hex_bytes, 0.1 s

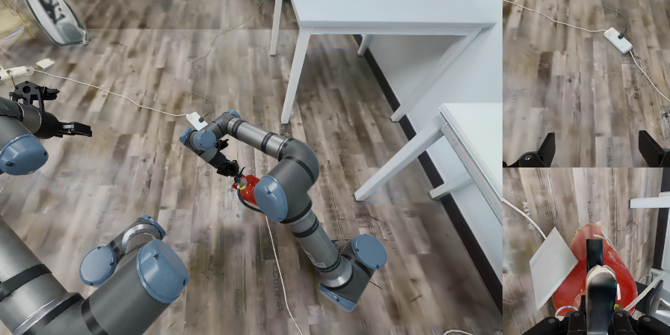R -36 916 495, 69 68 -24, 69 -72 -6, 21. L -550 562 449, -4 88 47, 100 1 5, 87. Camera 1277, 3 86 51, 100 -3 0

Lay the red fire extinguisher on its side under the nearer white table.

80F7D48567BE7FD809FFA80080080080080080000A
